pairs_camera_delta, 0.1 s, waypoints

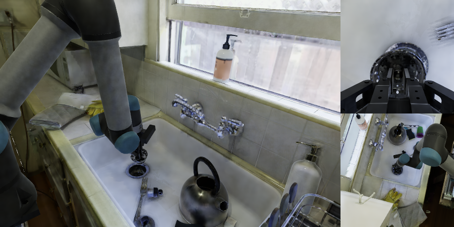R -146 188 966, 4 80 59, -35 57 -75, 14. Camera 534, 5 -89 -45

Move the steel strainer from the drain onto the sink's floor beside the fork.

position x=+1 y=-4 z=-2 grip=-14
